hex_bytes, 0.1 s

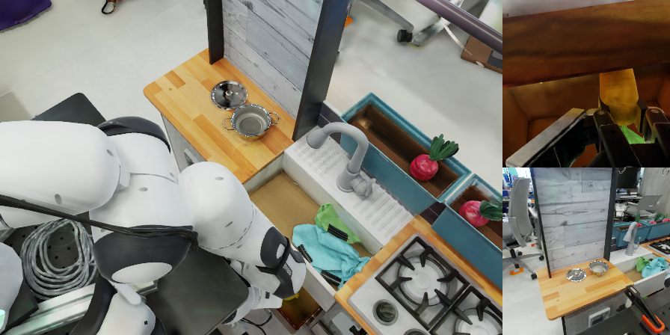R 41 1124 275, 30 87 40, -63 -14 76, 27. Camera 881, 0 88 47, 100 0 0

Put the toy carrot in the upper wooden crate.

800800800800800800FFD
